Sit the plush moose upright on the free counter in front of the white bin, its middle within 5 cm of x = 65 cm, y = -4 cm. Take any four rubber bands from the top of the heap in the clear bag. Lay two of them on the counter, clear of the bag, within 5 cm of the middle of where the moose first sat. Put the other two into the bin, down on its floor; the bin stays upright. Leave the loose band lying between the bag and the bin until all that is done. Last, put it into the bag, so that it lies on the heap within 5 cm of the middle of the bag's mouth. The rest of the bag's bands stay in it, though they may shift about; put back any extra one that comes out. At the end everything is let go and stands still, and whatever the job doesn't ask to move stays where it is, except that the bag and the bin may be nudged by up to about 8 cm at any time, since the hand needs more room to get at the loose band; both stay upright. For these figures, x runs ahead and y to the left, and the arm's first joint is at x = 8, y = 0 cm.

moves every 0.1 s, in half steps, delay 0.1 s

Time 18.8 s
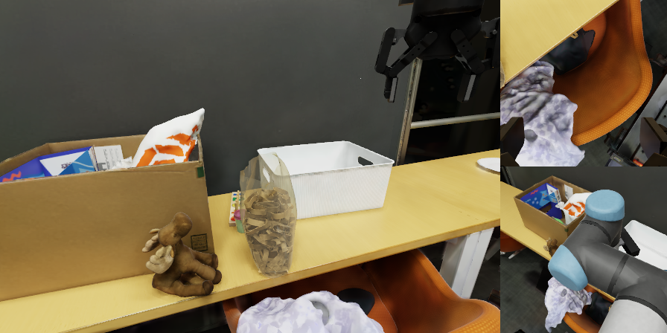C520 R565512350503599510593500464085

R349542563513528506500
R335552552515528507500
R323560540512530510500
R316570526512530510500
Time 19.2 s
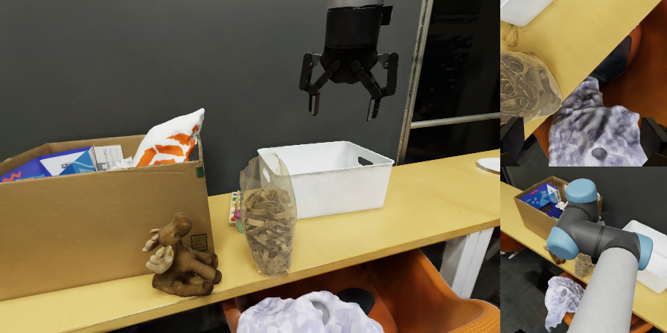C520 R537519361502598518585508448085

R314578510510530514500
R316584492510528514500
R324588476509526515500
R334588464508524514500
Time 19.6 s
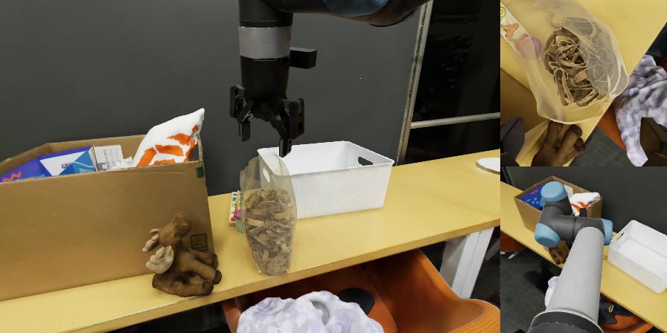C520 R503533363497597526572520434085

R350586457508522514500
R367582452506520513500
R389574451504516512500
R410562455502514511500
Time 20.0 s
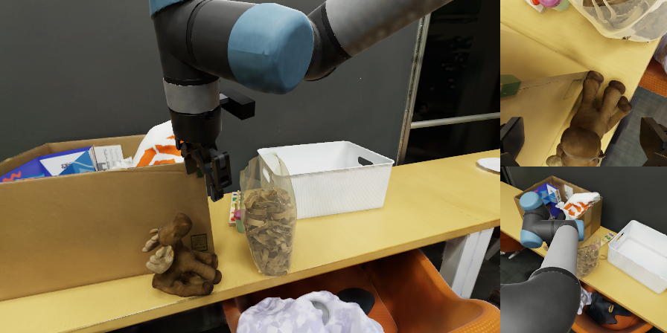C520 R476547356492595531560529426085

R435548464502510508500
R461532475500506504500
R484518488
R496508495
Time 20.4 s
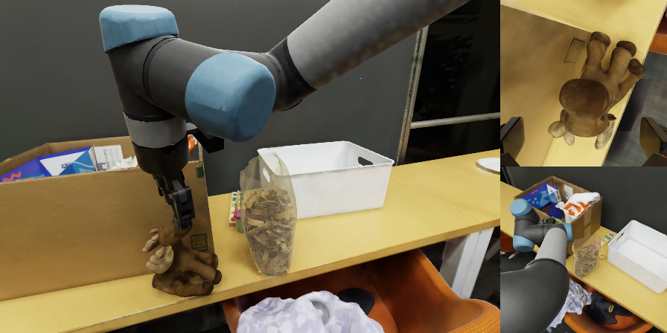C520 R465555350489594532554533423085

R499506497
R499506497
R499506497
R501504498
hold
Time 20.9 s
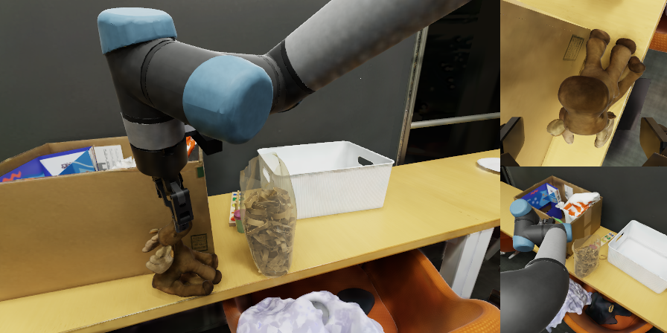C520 R465555350489594532554533422085

hold
R500508500500500500485
R499516502500502500485
R498522503500502500487
R497522505
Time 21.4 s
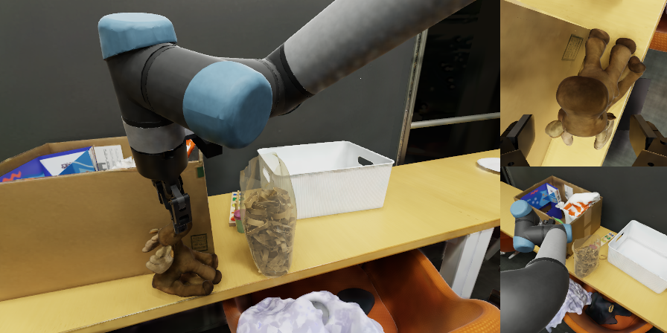C520 R464557350489594532554533422070

R497520505
R498520506502502501500
R497520508
R499520509
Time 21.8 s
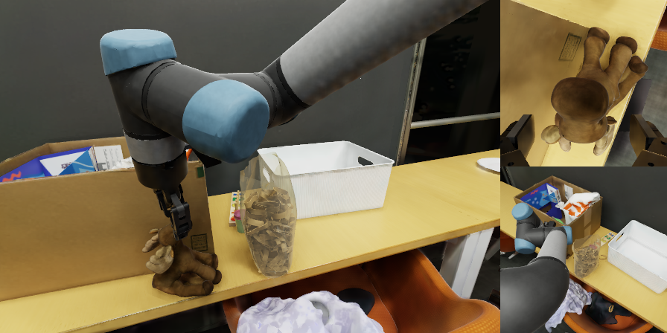C520 R464561351489594533553533422070

R499520509
R499520509
R499522509
R498520511
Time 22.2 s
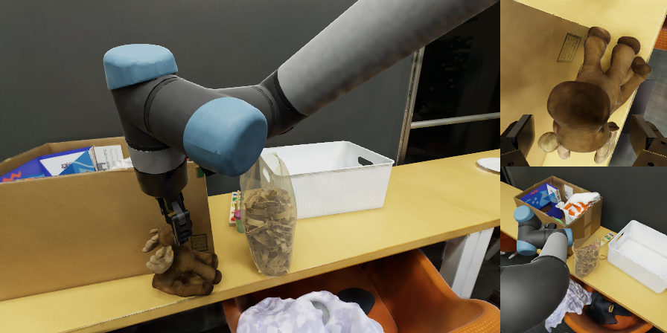C520 R463564352489594533553533422070

R500520512
R500520512
R499516509
R500512507
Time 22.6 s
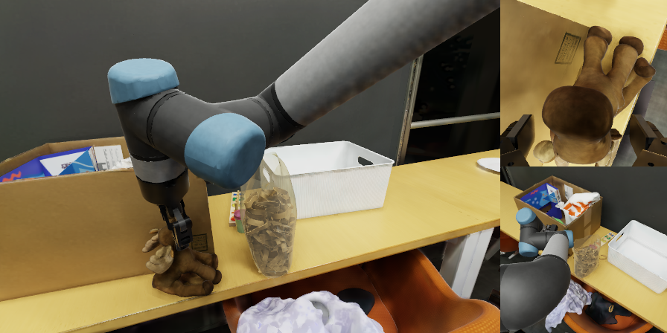C520 R463568353490594533553533422070

R500504507500500500460
R501500506500500500460
R501498506500500500460
R502500504499502502460
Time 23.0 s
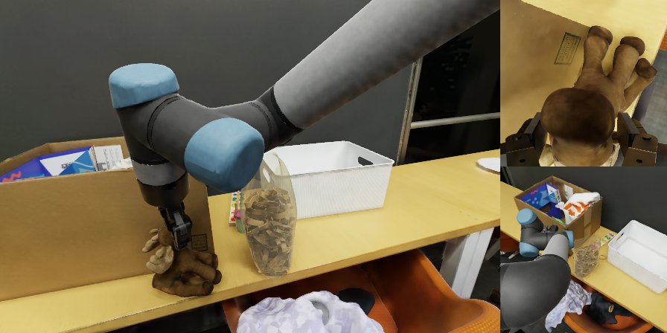C520 R463569353490594533553533422046

R502500504499502502461
R501500503500500500461
R500498500500500500462
hold
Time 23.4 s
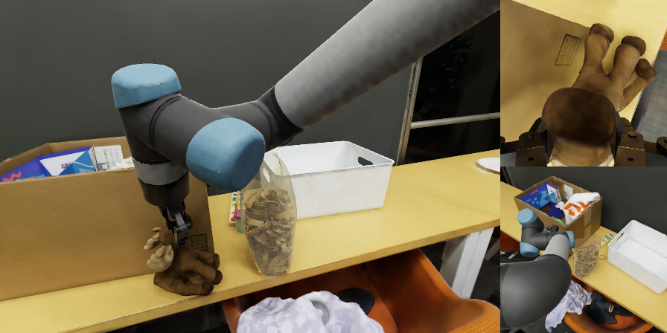C520 R463569354489594533552533422038

R500478496
R503456492
R505418489
R507392485
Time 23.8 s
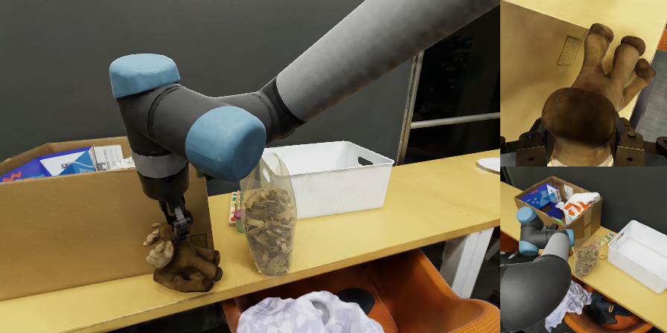C520 R464565353490594532552533421038

R512372489
R518368495
R523366501
R527366503
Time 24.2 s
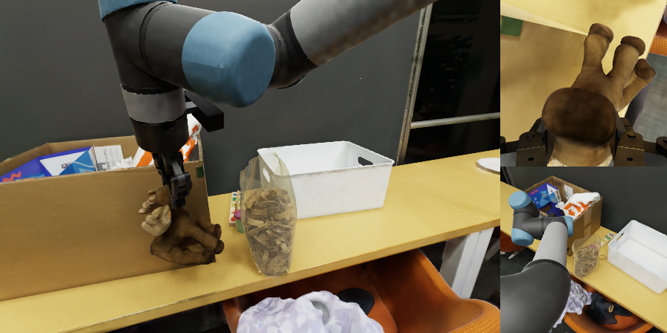C520 R466544351490594532552532421038

R535368505
R541372507
R563384516
R578398523
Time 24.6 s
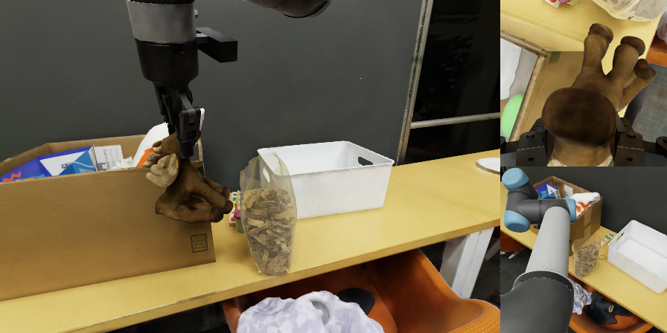C520 R473522352490594532552532421037

R594410531
R597416530
R601420531
R600420530
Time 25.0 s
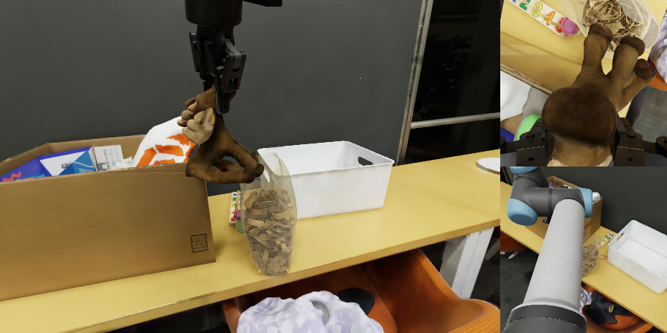C520 R490506358490594532552533421037

R601422531
R601422531
R601422531
R600422530
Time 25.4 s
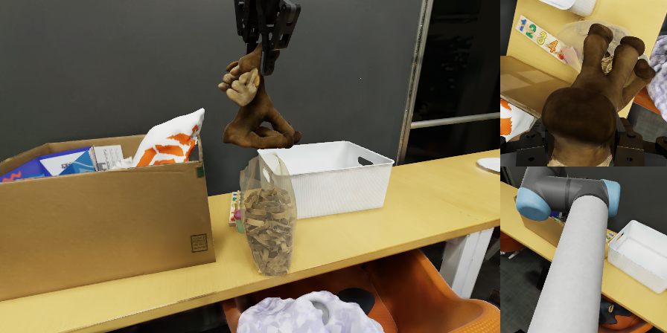C520 R508493364490594532552533421037

R600422530
R600420530
R600420530
R600420530
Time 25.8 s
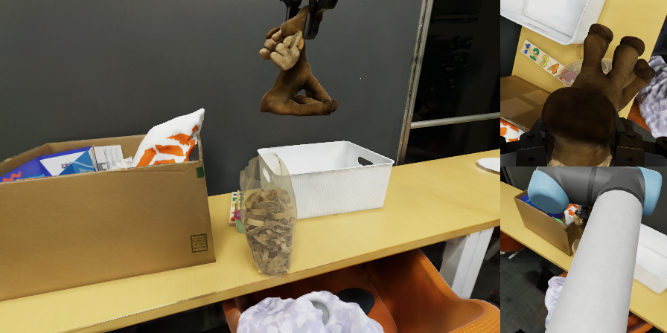C520 R526479370490594532552533421037

R564446519
R526472507
R499494497
R499494497
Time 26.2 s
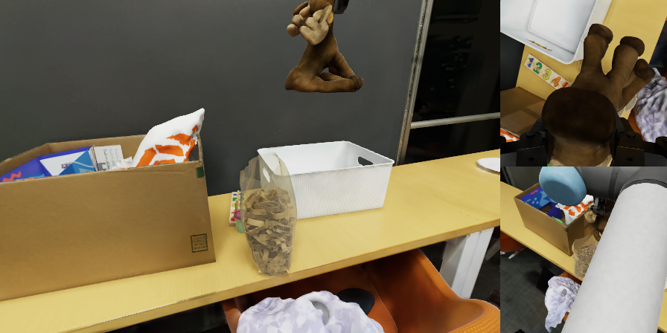C520 R537472373489594532552533421037

R499494497
R499494497
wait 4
R500508504
R500534519
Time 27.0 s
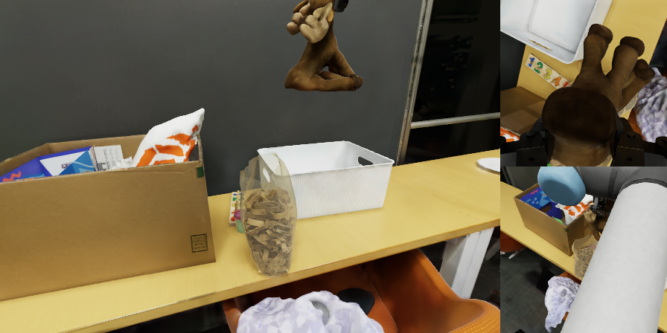C520 R536471373489594532552533421037

R502570539
R504610557
R511644566
R518672566
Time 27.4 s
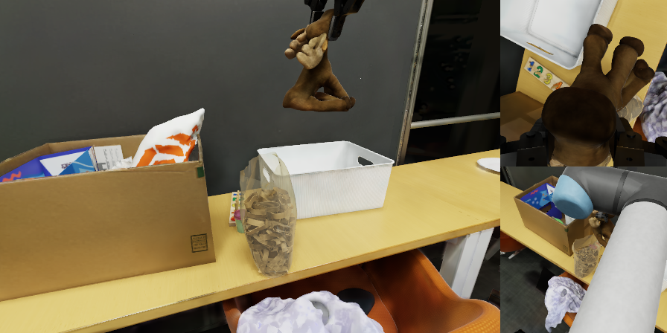C520 R537484380489594533552534422037

R528690560
R538700548
R546702532
R553698514
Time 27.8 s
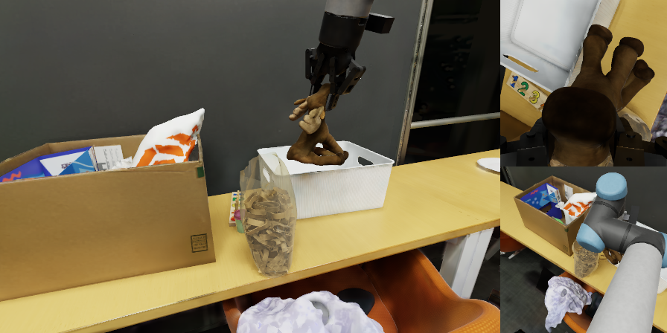C520 R542518390489594533552534422037

R557686500
R558666487
R553642477
R546614472
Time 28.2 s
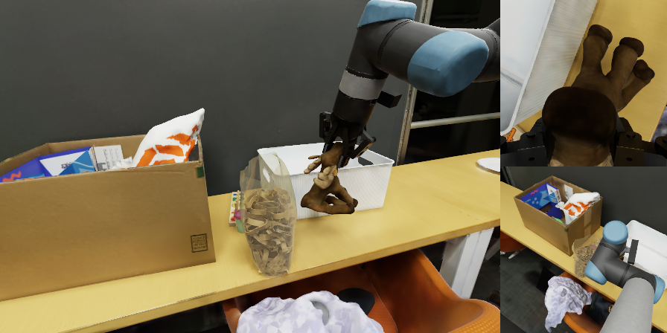C520 R551549389489594533552534422037

R537586476
R524554484
R513528491
R505512496
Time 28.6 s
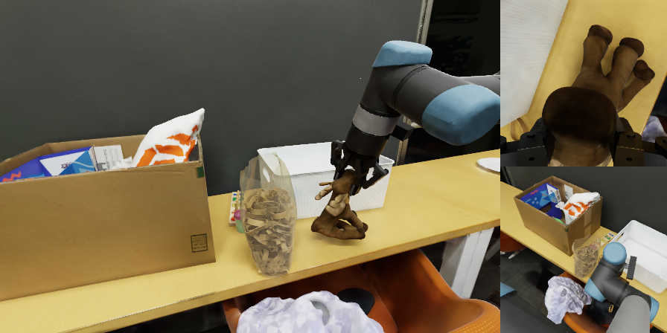C520 R557563386489594533552534422037

R504508498
R503508499
R503508499
R501504498
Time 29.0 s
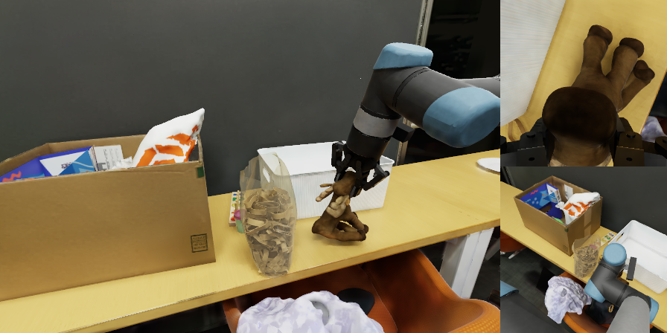C520 R557563385489594533552533421037

hold
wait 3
R500512500
R500524500
R500526500
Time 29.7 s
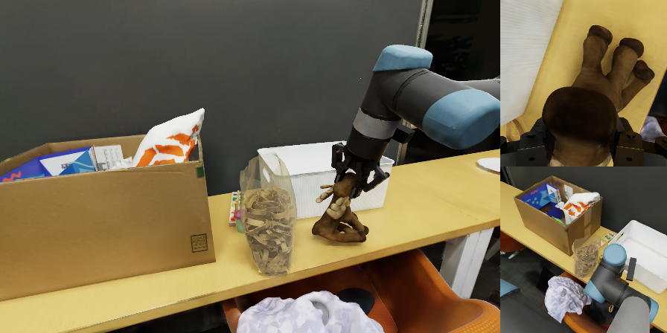C520 R557565385489594533552533421037

R500518500
R500512500
R500508500500500500531
R500504500500500500531
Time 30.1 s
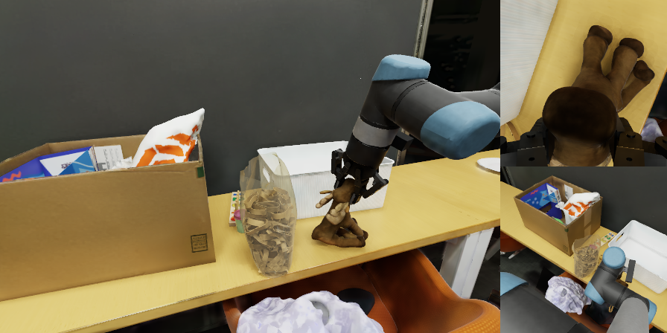C520 R557568385489594533552533421037

R500500500500500500531
R500500500500500500523
R500500500500500500510
hold
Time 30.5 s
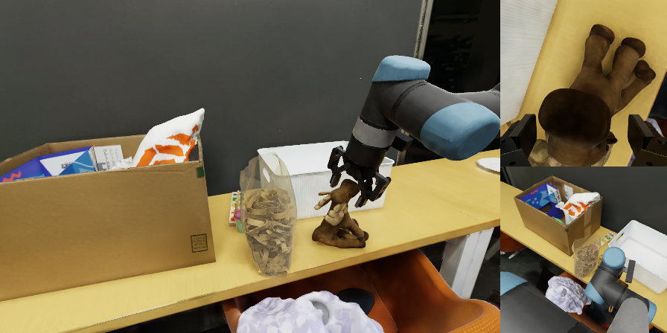C520 R557568385489594533552533421068

R502482494
R503464488
R498432480500502500500
R492414476498506499500
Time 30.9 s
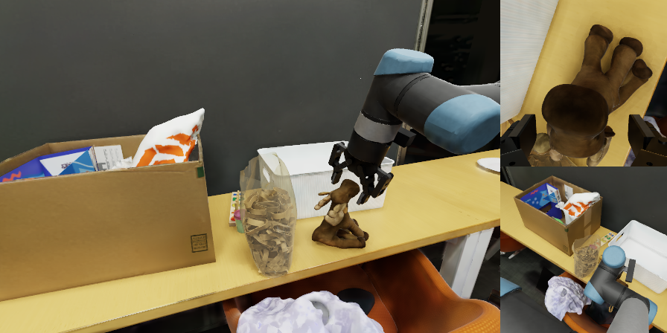C520 R558564384489594532552533421068

R457410482494516501476
R425418491493526503476
R401428499492532505478
R400432501492534502494
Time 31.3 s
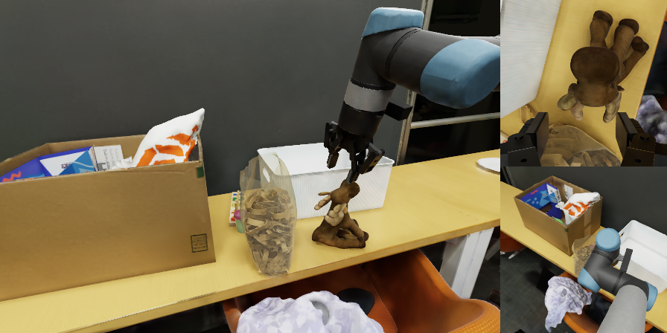C520 R549550381492595530542530415047

R400436501489534502500
R400436501491534504500
R400436501491534504500
R400436501492532502500
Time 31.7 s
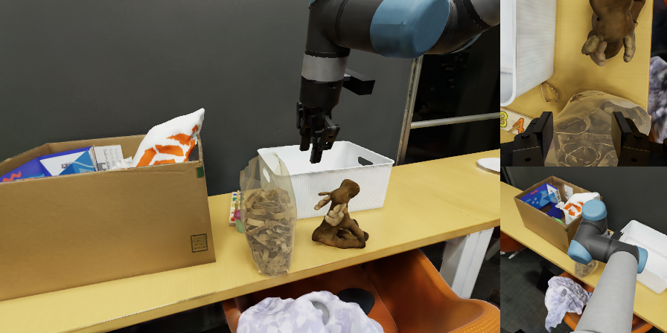C520 R531538381496597525522525406044

R398436500489532502500
R398436500491532504500
R434460499494522501500
R472482499497510501500
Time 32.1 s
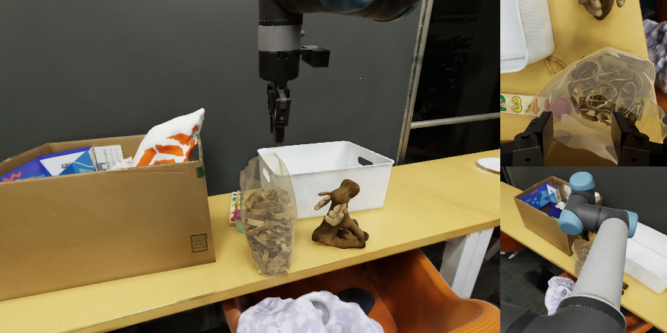C520 R514527382499598519501519402044

hold
hold
hold
hold
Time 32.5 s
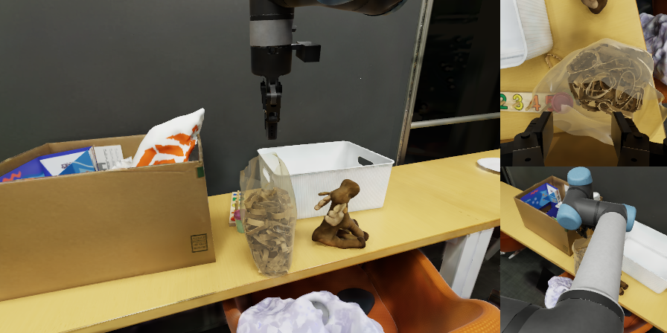C520 R512526381499598518499518402044

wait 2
R497506501500504500500
R497526501496514502500
R496552502492530505500
R496576502487546506500
R499592502484556506500
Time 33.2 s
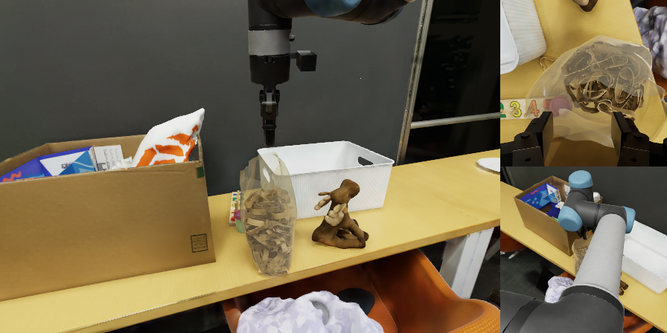C520 R511532382500599516487515402044

R502600501482562505500
R504600498482562505500
R504590498483556504500
R505572496487544501500
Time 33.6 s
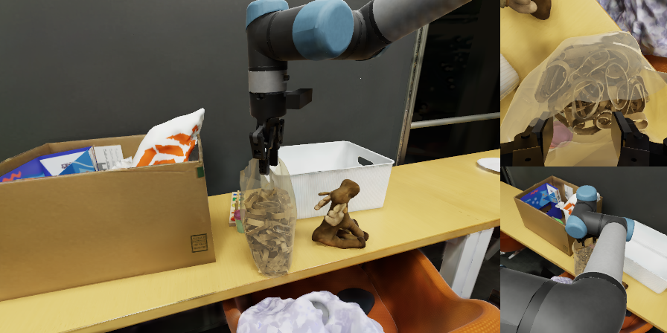C520 R511549381500600505451504413044

R504548498493528500500
R504524498496514500500
R503510499
R503504502
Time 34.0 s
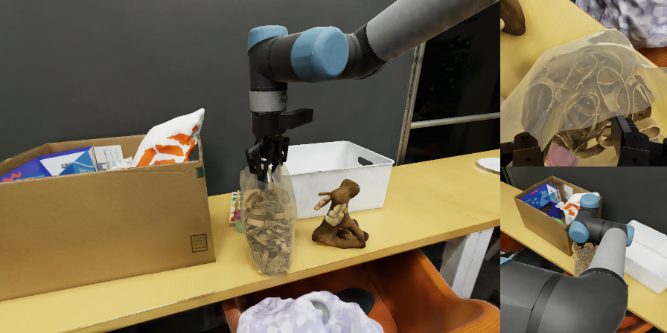C520 R511556381500600500437500422044

R503502502
hold
hold
hold
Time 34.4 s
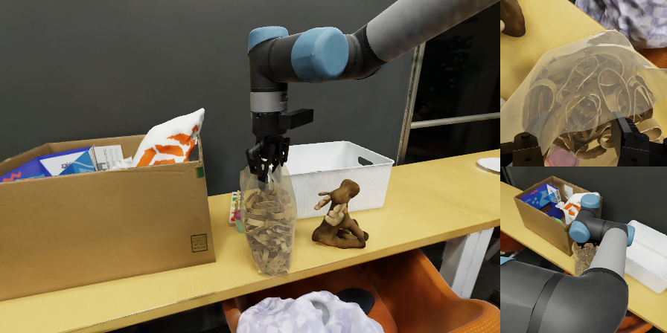C520 R512557381500600500437500422044

hold
R501510498
R501518498
R501522498
R500518500
R500516500
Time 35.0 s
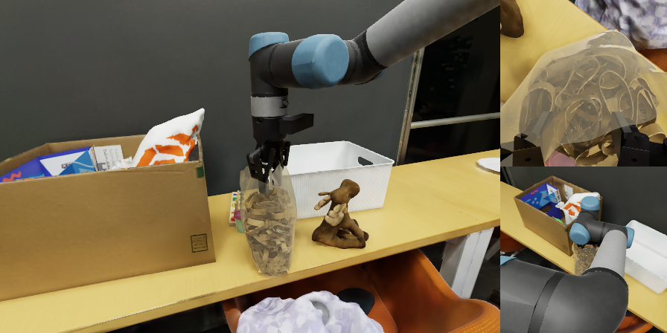C520 R512559381500600500437500422044

R500516500
R501514498
R501512498
R500508500500500500460
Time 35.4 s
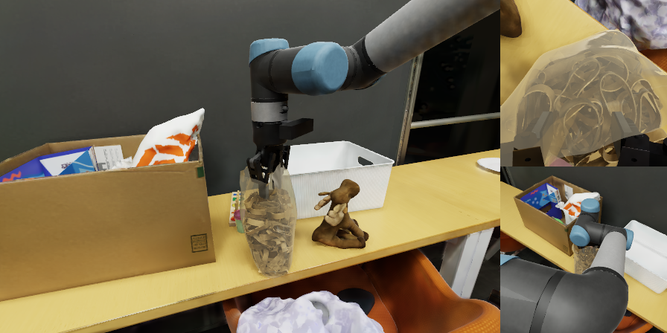C520 R512561381500600500437500422044

R500506500500500500460
R500502500500500500460
R500502500500500500473
R500500500500500500473
